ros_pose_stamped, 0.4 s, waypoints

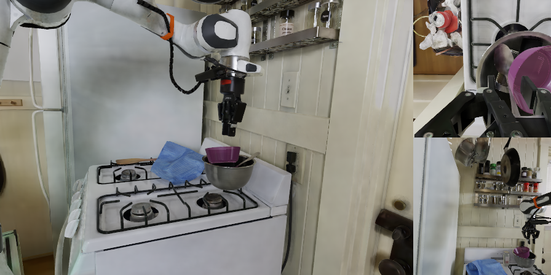R 611 -119 243, -9 -5 -99, 30 95 -8, 35. Camera 74 -656 361, 63 75 -18, 77 -64 4
pose: {position: {x: 0.6110, y: -0.1191, z: 0.2433}, orientation: {x: -0.151, y: -0.987, z: 0.032, w: 0.041}}
gripper: {position: 0.0348}

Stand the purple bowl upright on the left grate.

pose: {position: {x: 0.6289, y: -0.1131, z: 0.2393}, orientation: {x: -0.164, y: -0.986, z: 0.026, w: 0.034}}
